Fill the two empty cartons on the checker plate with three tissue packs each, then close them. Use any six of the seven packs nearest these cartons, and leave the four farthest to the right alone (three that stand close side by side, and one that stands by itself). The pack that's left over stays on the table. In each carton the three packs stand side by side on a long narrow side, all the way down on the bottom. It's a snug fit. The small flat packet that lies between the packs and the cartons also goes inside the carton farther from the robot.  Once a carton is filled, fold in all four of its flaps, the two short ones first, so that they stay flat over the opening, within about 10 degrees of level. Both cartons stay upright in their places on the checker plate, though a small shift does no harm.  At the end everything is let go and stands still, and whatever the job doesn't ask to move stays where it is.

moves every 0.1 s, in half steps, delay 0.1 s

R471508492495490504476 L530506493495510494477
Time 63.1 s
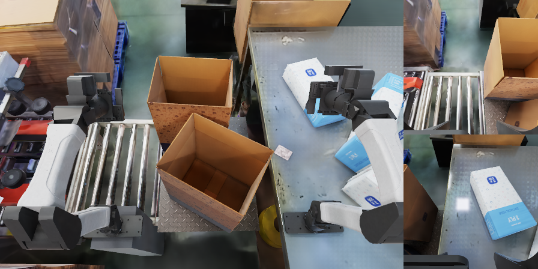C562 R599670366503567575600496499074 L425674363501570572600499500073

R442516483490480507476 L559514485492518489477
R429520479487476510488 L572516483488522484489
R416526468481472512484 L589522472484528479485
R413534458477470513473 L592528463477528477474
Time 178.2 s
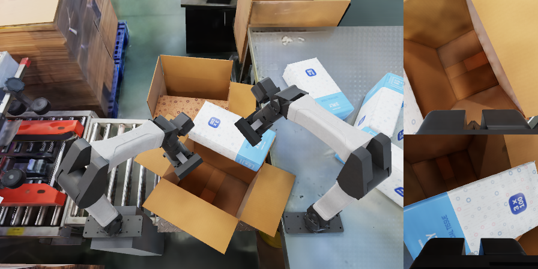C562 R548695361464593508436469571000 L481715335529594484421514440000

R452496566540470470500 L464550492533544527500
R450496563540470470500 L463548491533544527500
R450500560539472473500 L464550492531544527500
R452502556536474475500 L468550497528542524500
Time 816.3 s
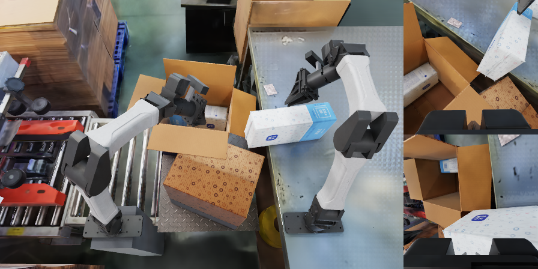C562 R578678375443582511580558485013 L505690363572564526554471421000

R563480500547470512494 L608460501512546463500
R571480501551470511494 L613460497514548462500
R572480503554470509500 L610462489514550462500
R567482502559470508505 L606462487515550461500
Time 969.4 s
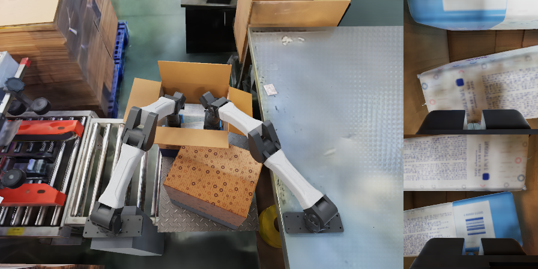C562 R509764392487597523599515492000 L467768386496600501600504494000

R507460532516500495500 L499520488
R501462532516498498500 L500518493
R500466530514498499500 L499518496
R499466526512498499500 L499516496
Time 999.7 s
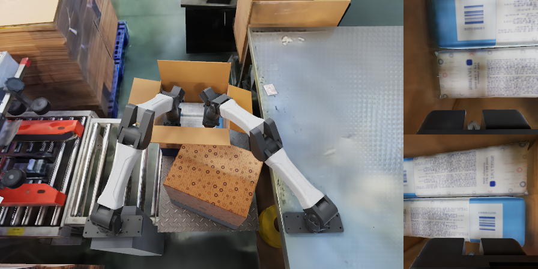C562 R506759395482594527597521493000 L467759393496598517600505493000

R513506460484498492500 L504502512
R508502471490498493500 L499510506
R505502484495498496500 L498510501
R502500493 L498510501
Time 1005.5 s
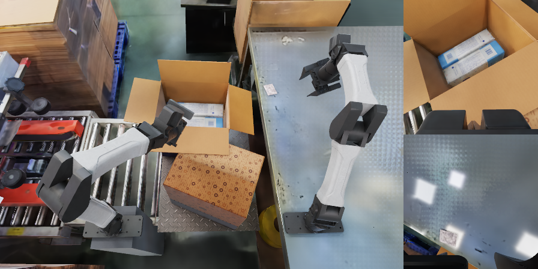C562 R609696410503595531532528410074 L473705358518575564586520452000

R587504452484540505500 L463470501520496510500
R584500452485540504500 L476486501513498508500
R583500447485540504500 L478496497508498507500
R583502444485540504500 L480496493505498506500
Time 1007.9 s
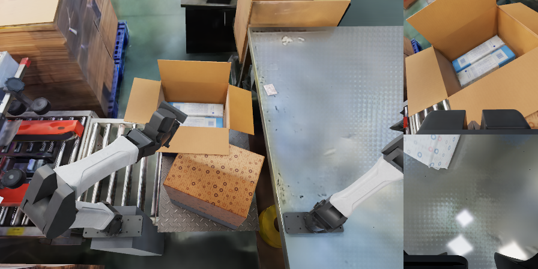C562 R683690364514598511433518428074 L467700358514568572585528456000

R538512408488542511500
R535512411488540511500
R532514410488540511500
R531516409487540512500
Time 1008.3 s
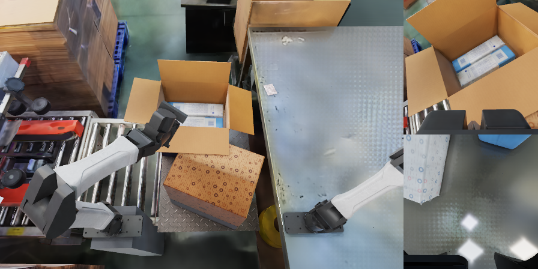C562 R692690351513599507419515443074 L467700358514568572585528456000

R528520411488540514500
R528534414486538515500
R525546421486534518500
R521554431486530518500
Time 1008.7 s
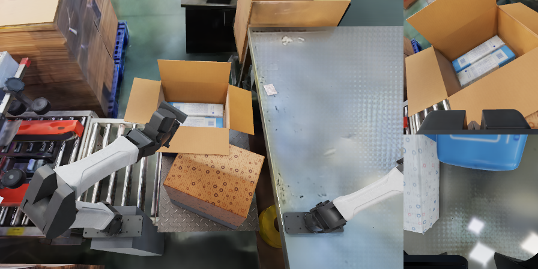C562 R698690340512599504412513455074 L467700358514568572585528456000

R511556449487522520500
R503570470486514521500
R496580485485508524500
R496586491485504524500
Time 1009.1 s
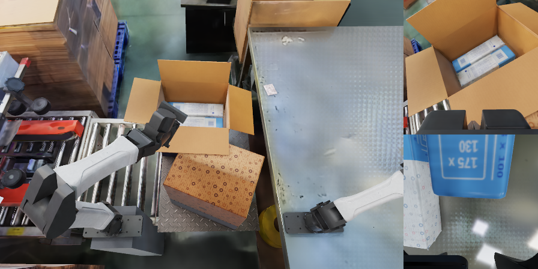C562 R702691334512599502408512462074 L467700358514568572585528456000

R497582492486504521500
R497572492486504518500
R497566492488502517500
R498566494489502516500
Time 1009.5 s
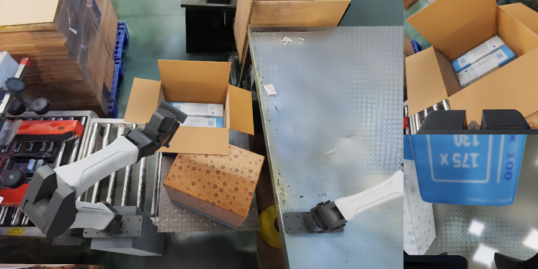C562 R702696334507600500408507462074 L467700358514568572585528456000

R499568496489502516500
R500566497488500514500
R499562496488500514500
R499556496490502513500
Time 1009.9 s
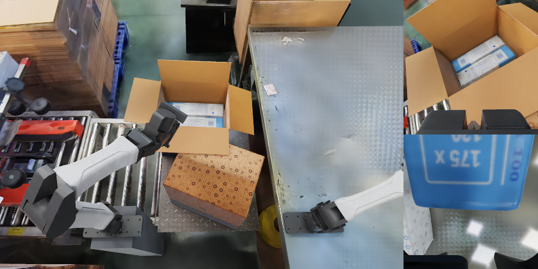C562 R702700334505600499408504462074 L467700358514568572585528456000

R500550497490502510500
R500544497490502510500
R500544497490500510500
R500544497490500510500
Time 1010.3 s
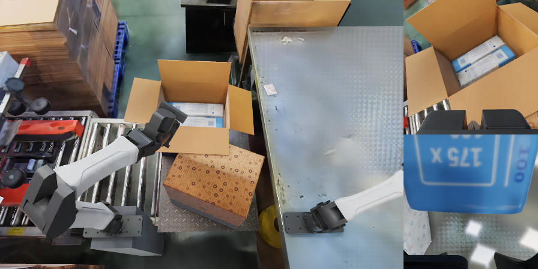C562 R702700334504600499408504462074 L467700358514568572585528456000

R496540495492500509500
R492526496493500508500
R493510498
R494504499
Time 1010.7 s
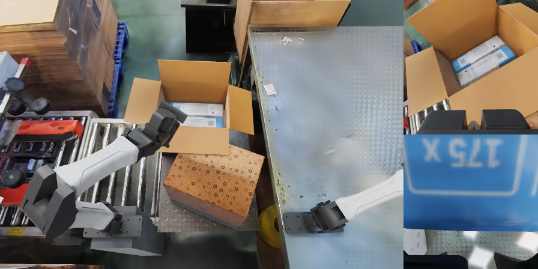C562 R703705334502600495408500461074 L467700358514568572585528456000

R494502499
R497502500
hold
hold
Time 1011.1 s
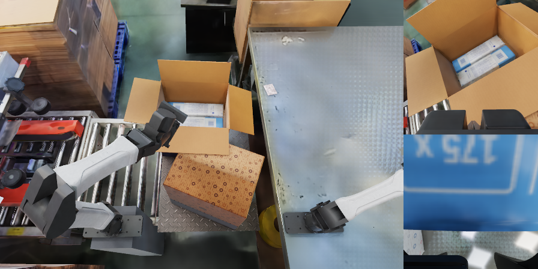C562 R702706334500600495408498461074 L467700358514568572585528456000

hold
hold
R509502486
R515504474
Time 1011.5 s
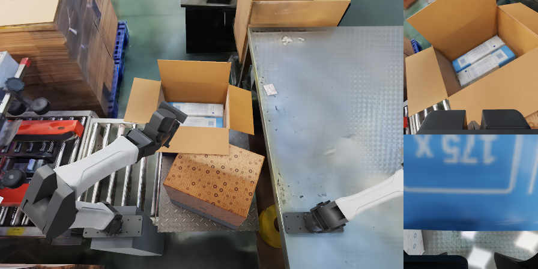C562 R702706334500600495408498461074 L467700358514568572585528456000

R519506466
R517506470
R519506468502500499500
R517504472
R515504474
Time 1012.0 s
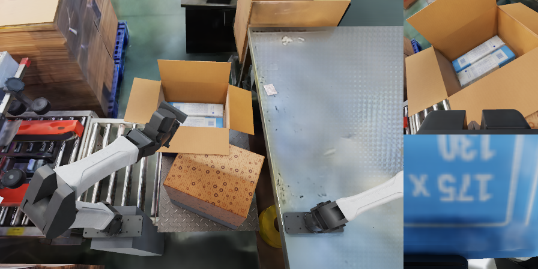C562 R703707330499600494407497463074 L467700358514568572585528456000

R516504475
R518506474
R518506474
R517506477
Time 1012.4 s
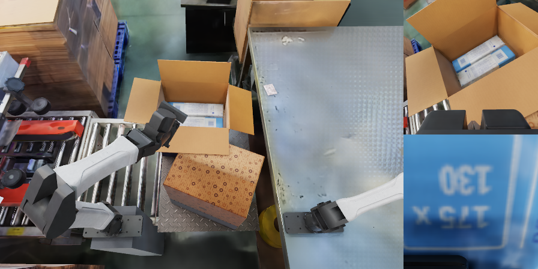C562 R704707327499600494407497464074 L467700358514568572585528456000

R517504482
R513502488
R513502490
R514502492
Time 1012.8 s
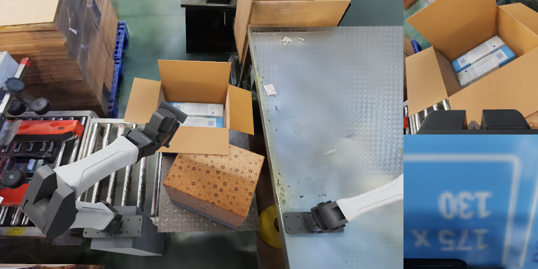C562 R705708326498600494407496463074 L467700358514568572585528456000

R514502492
R512502493
R512502496
R507502500
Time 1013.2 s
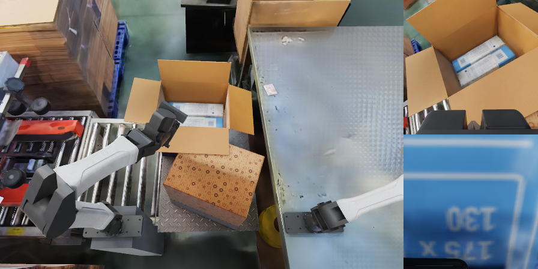C562 R706708325500600495407498462074 L467700358514568572585528456000

hold
hold
hold
hold
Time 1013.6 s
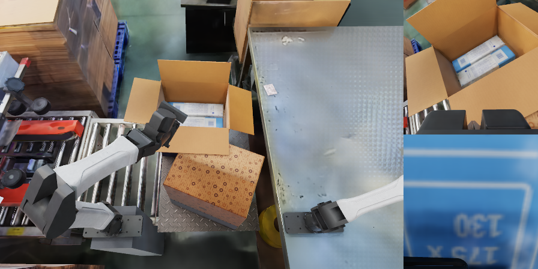C562 R706708325501600495408499462074 L467700358514568572585528456000

hold
R498502501500502500466
R498502501500502500466
R497502500498502501479
R494500499500502503488
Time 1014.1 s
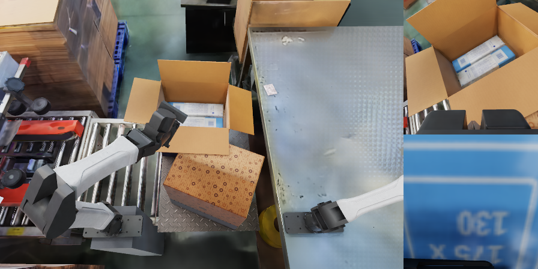C562 R707708325501600496408499462053 L467700358514568572585528456000

R494500499500502503488
R494500499498502501488
R494500499
R494500499
R494500499
R496500498
R496500498
R496500498
R496498498
R496498498
R496498498
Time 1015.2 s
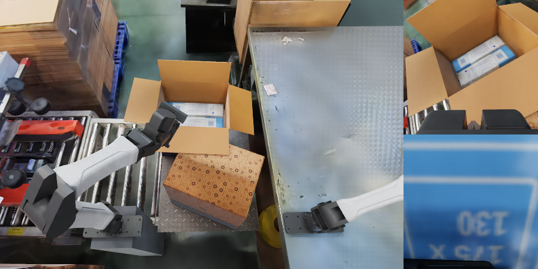C562 R707708325501600495407499462053 L467700358514568572585528456000

R496498498
R496498498
R496498498
R496498498
R498492491497500502490
R502486486494500499490
R494480489492498499490
R487474492490496497490
R472468499488492497490
R457464503488490497490
R439458516486484495490
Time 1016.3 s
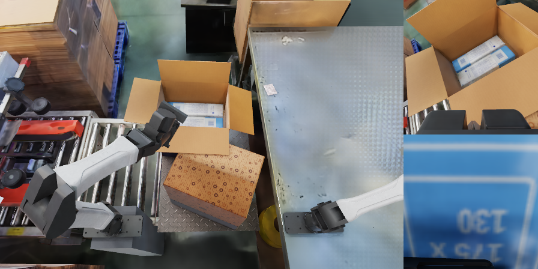C562 R706708325502600492408499462053 L467700358514568572585528456000

R429452529490480493490
R429452542493478490490
R435450550498476487490
R444450555502476483490
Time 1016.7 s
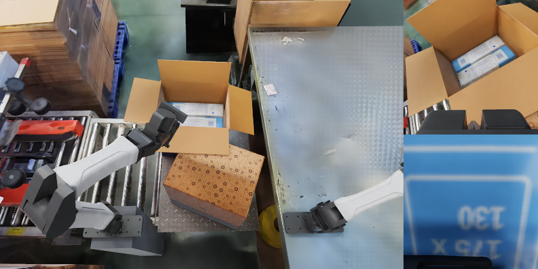C562 R690708329496599485412489455053 L467700358514568572585528456000

R448450557506476481490
R455452559509476478490
R457452563510476477490
R457452565512476476490
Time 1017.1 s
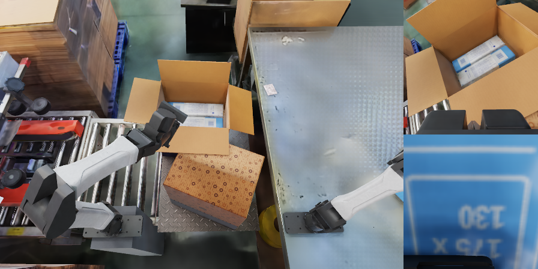C562 R678708335495598482416487448053 L467700358514568572585528456000

R455454567512476476490
R455454567513476478490
R455456567514476479490
R454458565514476479490
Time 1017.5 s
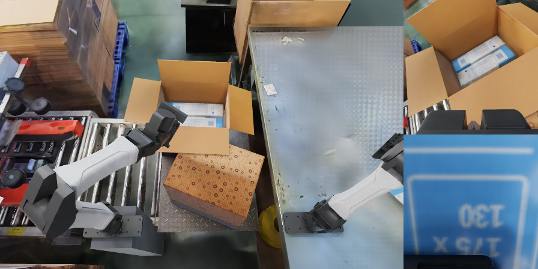C562 R665707342498598482421487440053 L467700358514568572585528456000

R448458564516476481490
R446458564516476481490
R444458565517476482490
R444458565518476484490
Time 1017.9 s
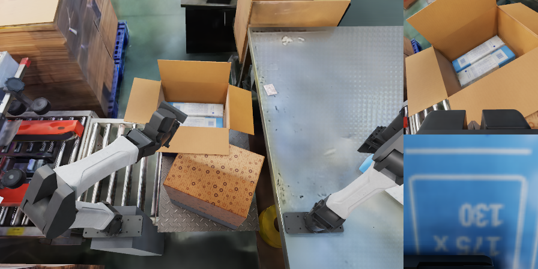C562 R653707348501598481427488433053 L467700358514568572585528456000

R443460563516476485490
R439462562518476487490
R435462560518474487490
R432462556519474488490
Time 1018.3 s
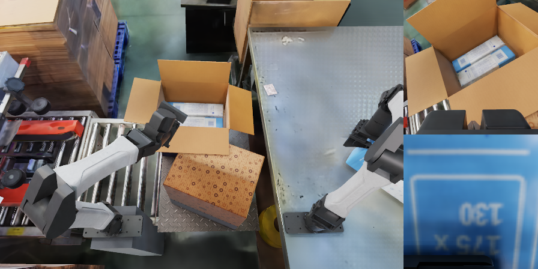C562 R638706355504598481435488425053 L467700358514568572585528456000

R431460555519474488490
R430462553520472490490
R427462553520472490490
R425462550520470493490
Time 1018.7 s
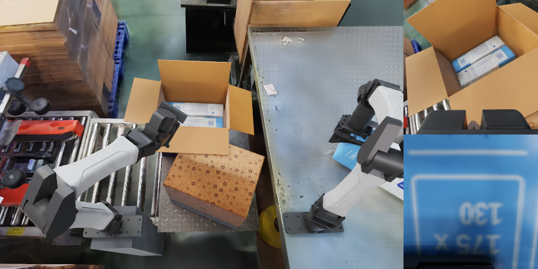C562 R626706359507598482443489419053 L467700358514568572585528456000

R423462548520470493490
R421462545521468494490
R419462542519468496490
R418464537520466497490
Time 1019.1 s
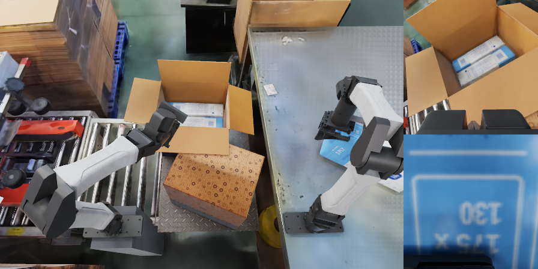C562 R613706362510598483453490412053 L467700358514568572585528456000

R415464534520466497490
R415464530519464498490
R412462529520464500490
R414462525520462500490
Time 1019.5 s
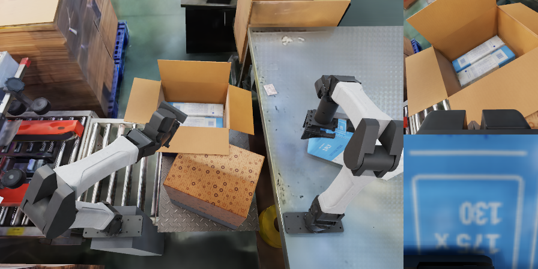C562 R599706363512598485466490406053 L467700358514568572585528456000

R416462521520462500490
R418462517520462503490
R419462516520460503490
R420462513520460503490
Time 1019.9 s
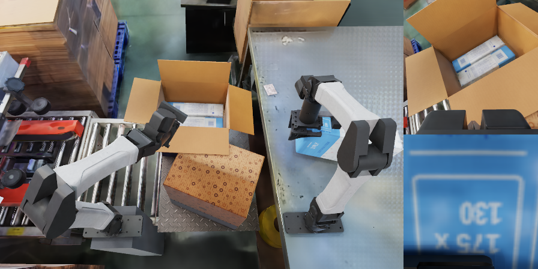C562 R585706362515598487481490402053 L467700358514568572585528456000

R418462512518458504490
R416462511519458506490
R413462511519458506490
R408462514519458506490
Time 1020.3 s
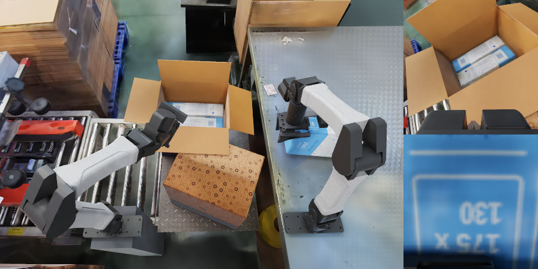C562 R572706358517598490497490401053 L467700358514568572585528456000

R402462516518458507490
R398462525518464507490
R397464533516468508490
R398474535512478506490
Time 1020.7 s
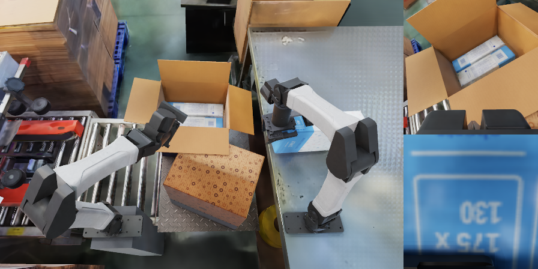C562 R559704357516599495511494401053 L467700358514568572585528456000

R401478532511486504490
R429478526508490504490
R439476526508494504490
R445474527508498504490
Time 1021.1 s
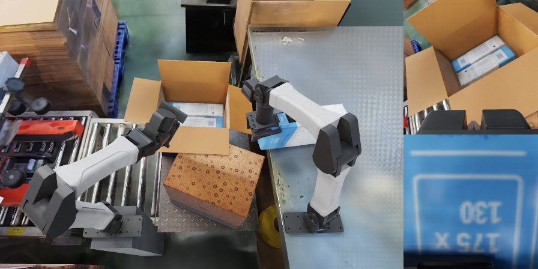C562 R547705360516599498516496401053 L467700358514568572585528456000

R448474527506500505490
R450476520505498504490
R457482513505496506490
R463490508503494508490
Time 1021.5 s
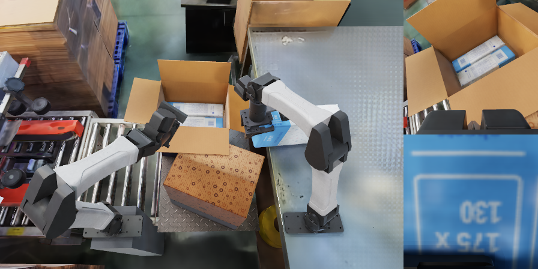C562 R541704363516599499512497401053 L467700358514568572585528456000

R466494505503492510490
R462500506502492513490
R459504506502492516490
R458508504502492516490
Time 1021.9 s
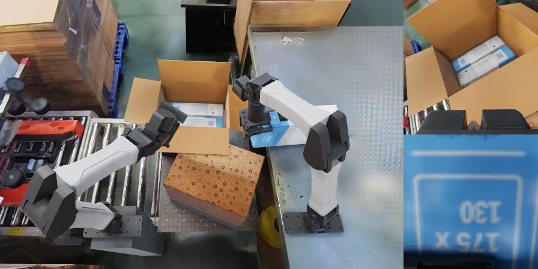C562 R540705362516599499512497401053 L467700358514568572585528456000

R458506504502492516490
R456504508502494519490
R453504508501494522490
R453504508501494522490
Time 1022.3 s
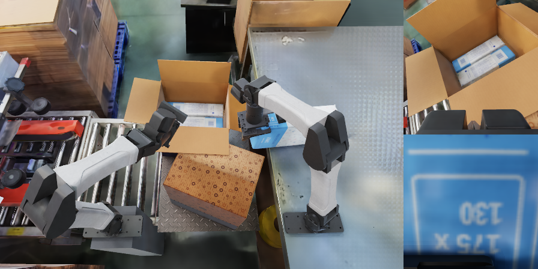C562 R539707362515599499512497401053 L467700358514568572585528456000

R458502507502492519490
R460496507500492517490
R463492508502492516490
R466492508502492516490
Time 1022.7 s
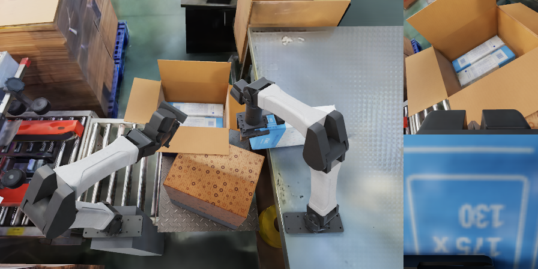C562 R538708362513599499512497401053 L467700358514568572585528456000

R466492508501492514490
R466492508501492514490
R469492509502492513490
R472490509502492513490
R474490509503494510490
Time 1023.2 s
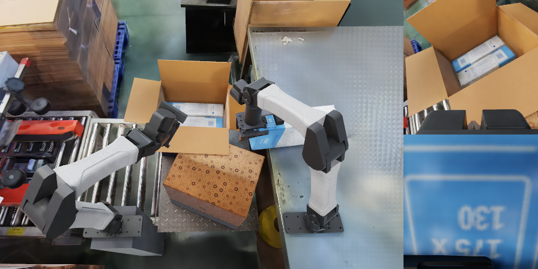C562 R537708362510599498512496401053 L467700358514568572585528456000

R479492509503494508490
R487494510505494504490
R495498506506494501490
R499498506504494499490
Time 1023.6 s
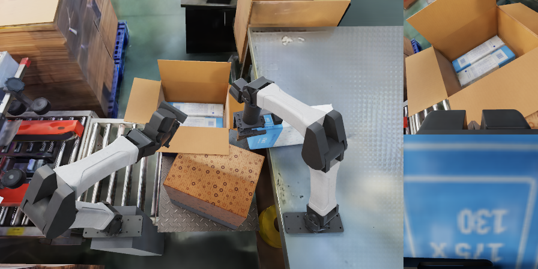C562 R534707362506600497513496401053 L467700358514568572585528456000

R500498507504496499490
R503498508
R505498506
R506500505
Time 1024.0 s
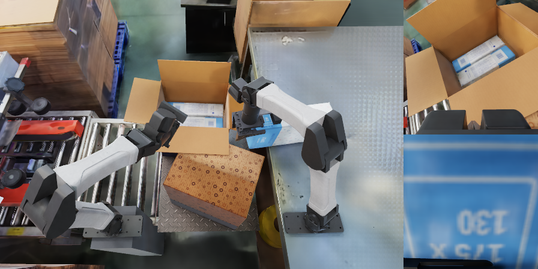C562 R533707362505600498515497401053 L467700358514568572585528456000

R507500502
R507500500
R507500500
R507500500
R507500500500502497523
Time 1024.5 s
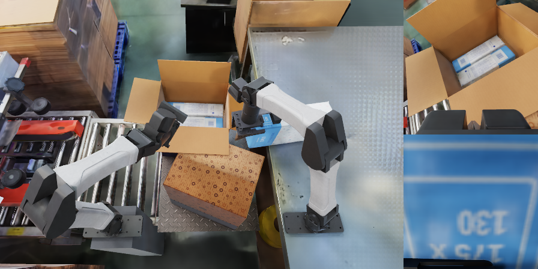C562 R533707363505600499515498401053 L467700358514568572585528456000

R507500500500502497523
R507500500500502497517
R506500498
R506500498
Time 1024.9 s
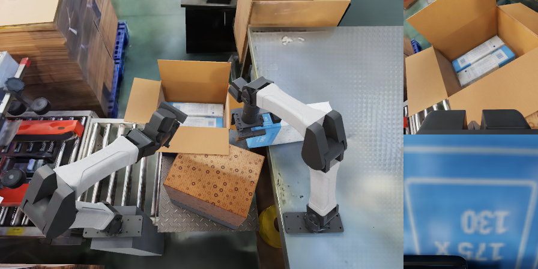C562 R533707363505600500517499401075 L467700358514568572585528456000

R506500498
R506500498
R505500496
R505500496
R505500496
R505500496
R505500496
R504500495
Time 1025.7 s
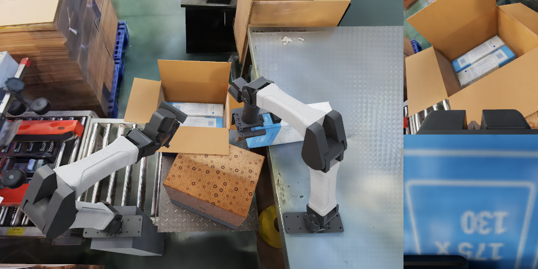C562 R533707363505600500516499401075 L467700358514568572585528456000

R504500495
R504500495
R504500495
R504500495
R504500495
R504500495
R504500495
R478482491497496500500 L525496506498508494500
R453464488497492500500 L552492513495516486500
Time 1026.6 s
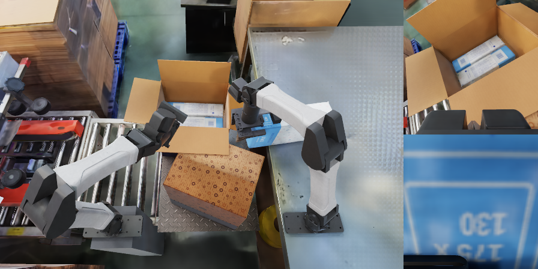C562 R533707363506600500515499401075 L467700357515568572585528456000

R438452487498490501500 L568488516494520482500
R446450495496482508493 L587482525493524478500
R472466499491478512493 L598478526492528473500
R492484499487480510500 L587480522495526476500
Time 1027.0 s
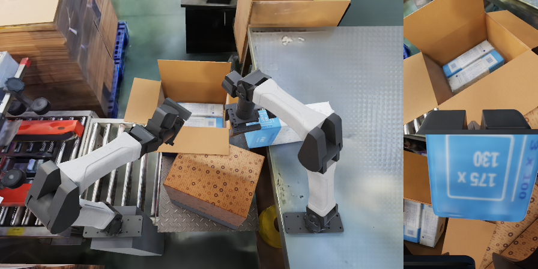C562 R526696362502600504521503402067 L474699359525569567583520448000

R504484505486472515496 L593478520493530475500
R507478510490464520495 L598478516493532475500
R502482509493466520500 L585480516496528478500
R506478511495462524496 L590478512496530475500
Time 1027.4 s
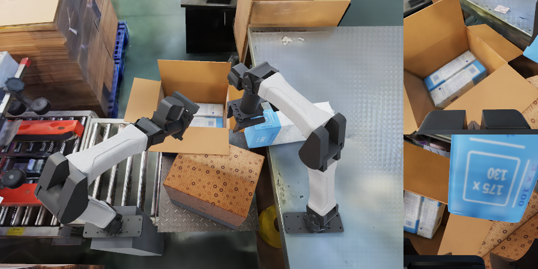C562 R529690363496600501531502405063 L487696362543568560577507437000

R509470508498458527494 L596474510495534474500
R503470508498462524500 L584478512496530478500
R512464513505460526496 L590474510497534477500
R517460512507454530495 L596472505496538475500
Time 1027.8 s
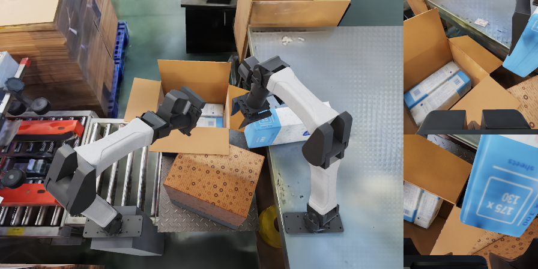C562 R532688364489599498543503410055 L496694363556564552570497429000

R509468508507462525500 L579478505498532481500
R518462514511460527496 L584476502499534478500
R522456513515454529493 L588474496497538477500
R534450515520448533495 L599470498497544472500
